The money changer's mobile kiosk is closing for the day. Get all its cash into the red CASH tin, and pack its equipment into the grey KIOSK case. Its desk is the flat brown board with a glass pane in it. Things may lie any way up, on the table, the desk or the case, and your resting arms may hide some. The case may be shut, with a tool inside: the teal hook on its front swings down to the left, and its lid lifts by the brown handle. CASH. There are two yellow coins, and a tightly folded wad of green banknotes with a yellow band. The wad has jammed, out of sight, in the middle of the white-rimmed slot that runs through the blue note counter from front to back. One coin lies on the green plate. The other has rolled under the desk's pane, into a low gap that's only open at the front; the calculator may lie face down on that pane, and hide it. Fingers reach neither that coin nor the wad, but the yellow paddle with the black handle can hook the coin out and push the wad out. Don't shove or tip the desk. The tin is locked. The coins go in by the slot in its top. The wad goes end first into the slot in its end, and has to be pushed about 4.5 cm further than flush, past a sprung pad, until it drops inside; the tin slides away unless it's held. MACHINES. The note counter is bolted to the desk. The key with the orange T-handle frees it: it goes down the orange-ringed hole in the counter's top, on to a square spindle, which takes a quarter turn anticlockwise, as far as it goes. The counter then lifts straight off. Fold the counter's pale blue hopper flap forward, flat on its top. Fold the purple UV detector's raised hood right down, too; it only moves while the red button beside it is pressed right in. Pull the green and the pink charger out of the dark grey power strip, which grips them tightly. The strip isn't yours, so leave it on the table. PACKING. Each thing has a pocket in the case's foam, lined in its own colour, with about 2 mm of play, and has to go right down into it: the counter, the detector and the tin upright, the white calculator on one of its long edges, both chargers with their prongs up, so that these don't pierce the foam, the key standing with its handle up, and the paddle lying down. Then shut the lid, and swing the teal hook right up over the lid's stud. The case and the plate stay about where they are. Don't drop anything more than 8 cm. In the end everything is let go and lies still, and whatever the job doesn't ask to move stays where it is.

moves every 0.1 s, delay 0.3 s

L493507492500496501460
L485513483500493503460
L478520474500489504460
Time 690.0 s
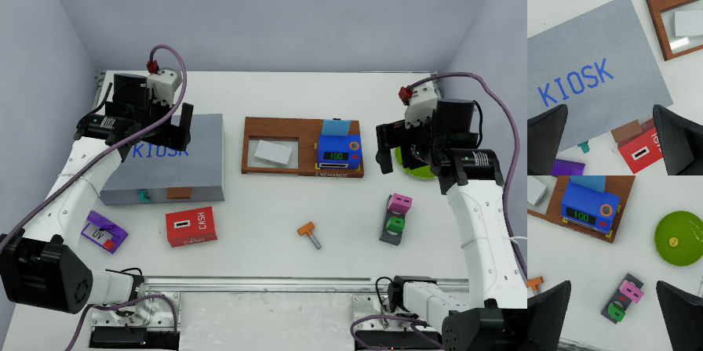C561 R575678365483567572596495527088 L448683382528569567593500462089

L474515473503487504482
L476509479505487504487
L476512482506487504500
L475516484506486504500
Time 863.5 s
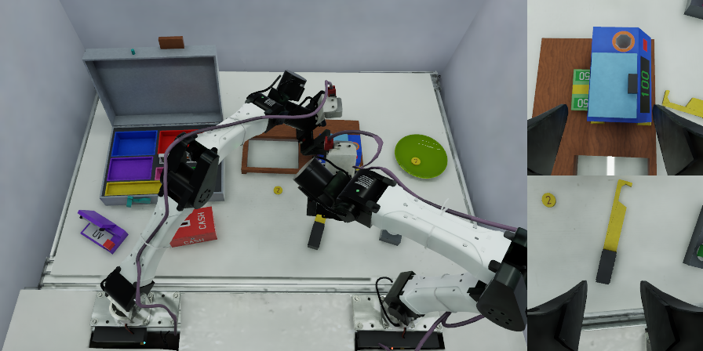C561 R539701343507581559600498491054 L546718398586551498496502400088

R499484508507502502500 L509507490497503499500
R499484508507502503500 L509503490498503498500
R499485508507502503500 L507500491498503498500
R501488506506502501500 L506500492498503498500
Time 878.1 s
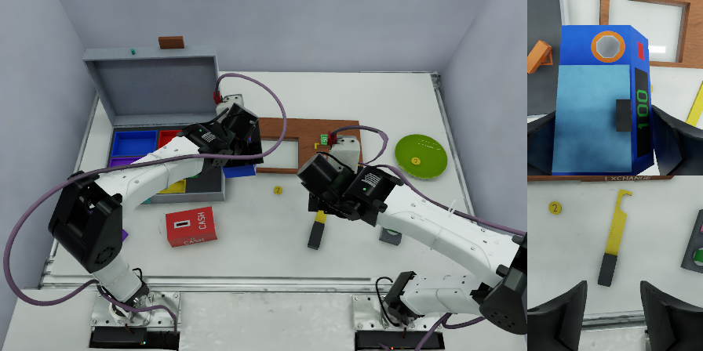C561 R540697344506578562600499491054 L484705378508577563599484506076

L436500502501463511490
L436498502501463511490
L436497503501463512490
L437499503501464513490
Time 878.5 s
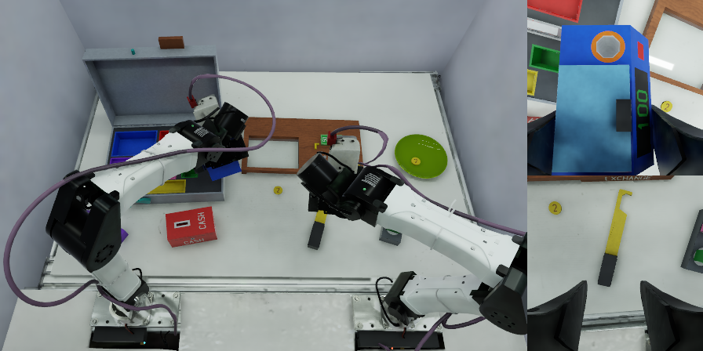C561 R540697344506578562600499491054 L472707378489580559593488534076

L435503500499464515490
L435506497497465516490
L434506495497465517490
L434504495497466517490
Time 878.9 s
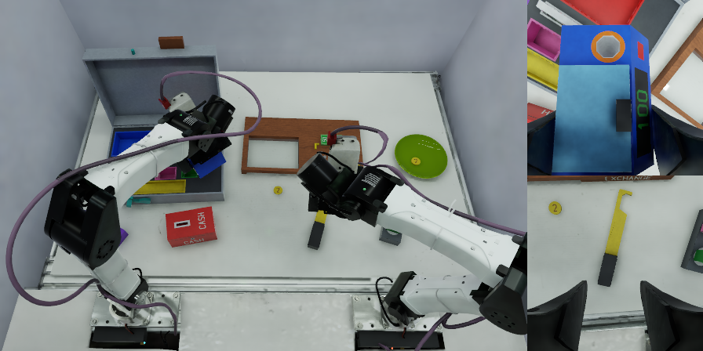C561 R540697344506578562600499491054 L460705381472580553579488560076

L433502493496466518490
L433502491495467518490
L433501490494467519490
L433502487493468519490
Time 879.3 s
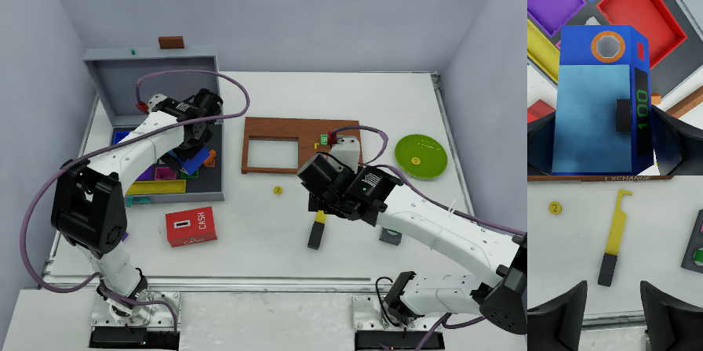C561 R540697344506578562600499491054 L448706382457581540559491581076

L434503495494470521490
L435505503495473523490
L445504502495481523490
L449505507496485523490
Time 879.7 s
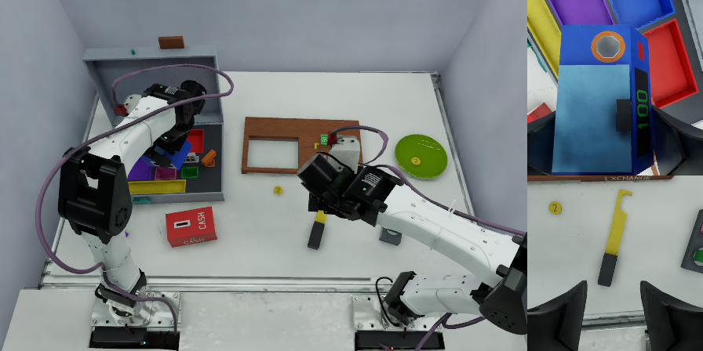C561 R540697344506578562600499491054 L436708385446581524532493594076

L452505510497487524490
L451504519498487525490
L455503512497490524490
L453503509495490524490
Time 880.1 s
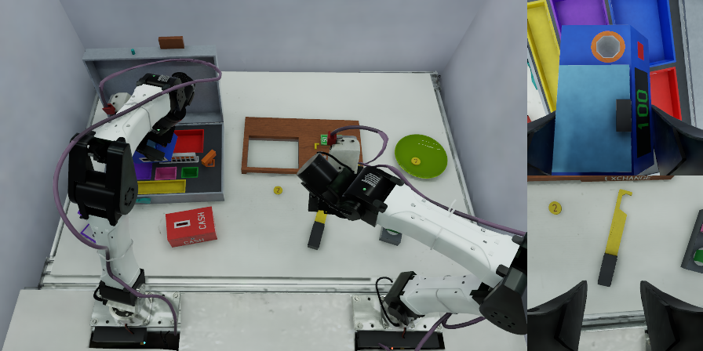C561 R540697344506578562600499491054 L428711393439577516516493598076

L455501505495491524490
L455499509496491524490
L456501506495492524490
L461499496492494522490
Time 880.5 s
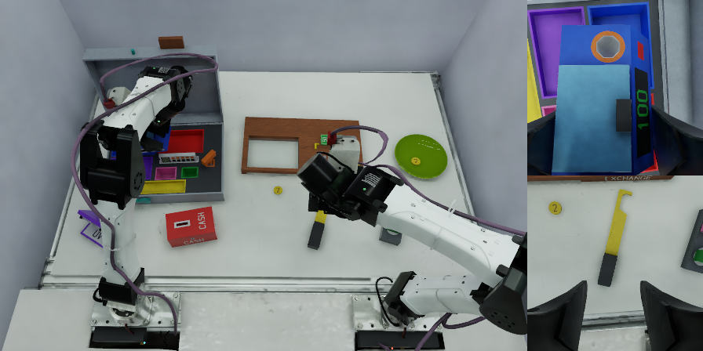C561 R540697344506578562600499491054 L423714403433573513506488599076

L464499491491495521490
L467499488491496520490
L468500488491497520490
L468501487491497520490
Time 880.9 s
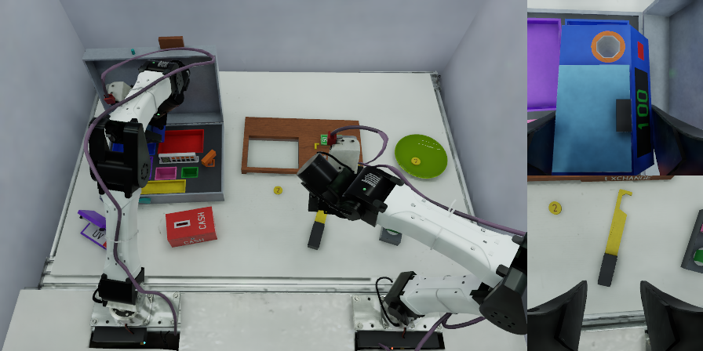C561 R540697344506578562600499491054 L418717410429569511500485599076

L469500486491497519490
L470499486491498519490
L471499485491499518490
L472500484491499518490
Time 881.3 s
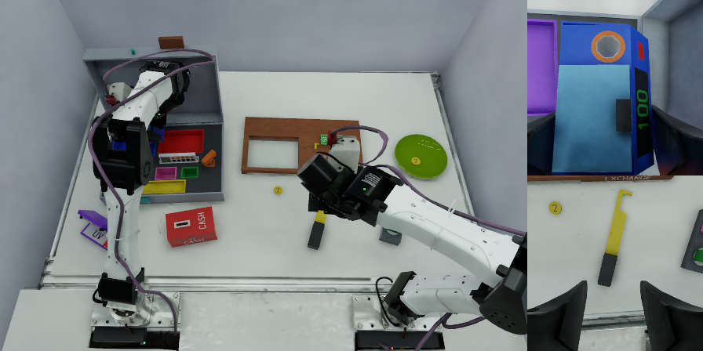C561 R540697344506578562600499491054 L417720411427568509498484599076

L472501484491499518490
L472500484491499518490
L472500483490499518490
L472500482490499518490
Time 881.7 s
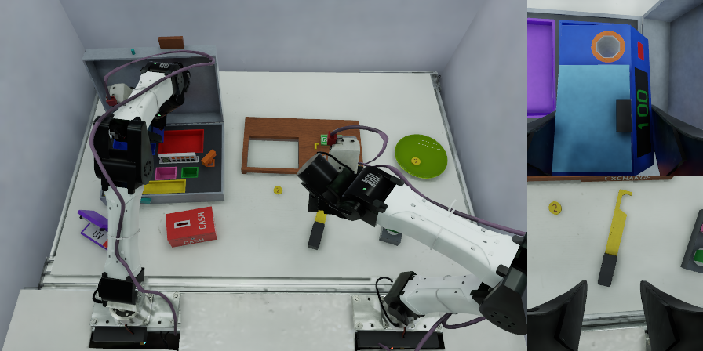C561 R540697344506578562600499491054 L417720411427568509497484599076

L472500482490499518490
L472499482490499518490
L473498483490500517490
L477496484491500516490
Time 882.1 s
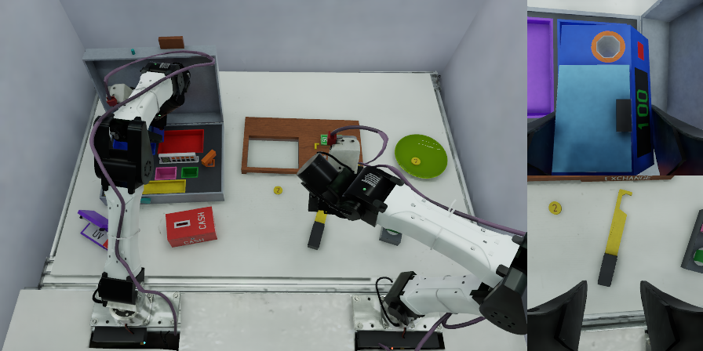C561 R540697344506578562600499491054 L417721411426567509497483599076

L482491488493501513490
L488487493496502511490
L491488497498502509490
L494490500499502506490
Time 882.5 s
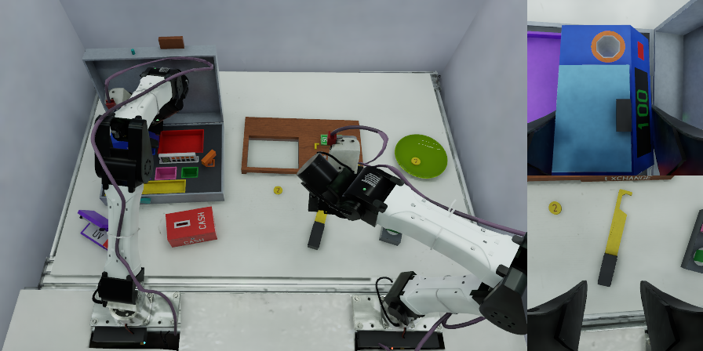C561 R540697344506578562600499491054 L412723408421562503496490599076

L497493501500501504490
L499495501
L501497502
L501498502
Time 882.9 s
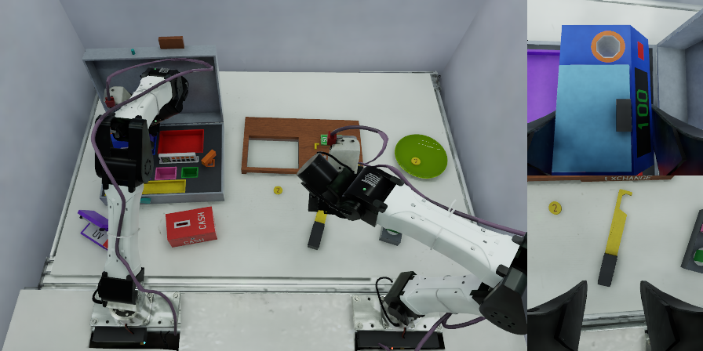C561 R540697344506578562600499491054 L409721407417556503498492600076

L502499502
L501499502
L502499502
L501499502
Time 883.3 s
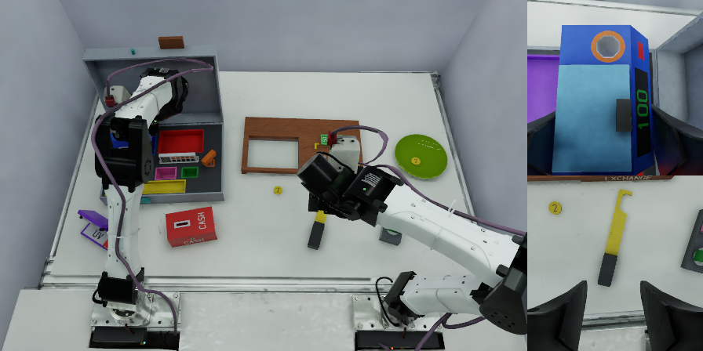C561 R540697344506578562600499491054 L409721407417555503498492600076

L501499502
L501499502
L501499502
L501499502
L501499502
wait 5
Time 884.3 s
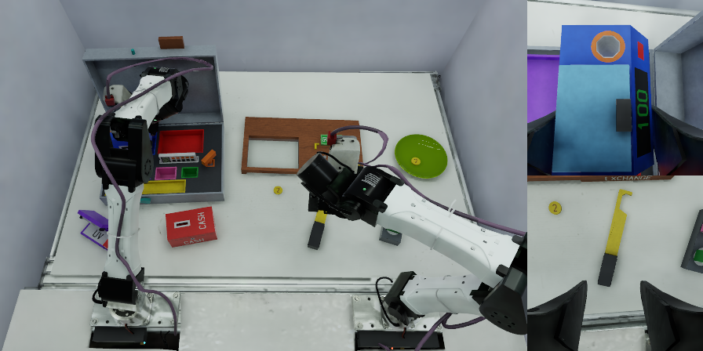C561 R540697344506578562600499491054 L409720407417555503498491600076

L502503500
L504504501500501500490
L504506501
L504507501
L504507501
L504507501
L504507501
L504507501
L504507501
L503506500
L501505499
L499503498
L499501498
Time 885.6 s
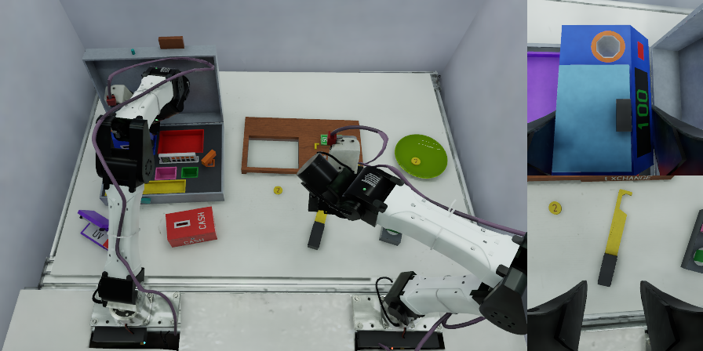C561 R540697344506578562600499491054 L410721408417555504499490600076

L499501498
L499500498
L499500498
hold
